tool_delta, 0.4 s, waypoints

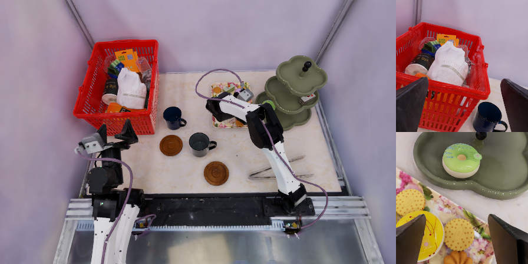R 214 880 611, 83 27 49, 52 -7 -85, 74. L -298 608 375, -15 -31 94, 97 -25 8, 86. Camera 954, -3 87 49, 100 4 0

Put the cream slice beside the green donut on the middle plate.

R491449386524483499499 L500500500
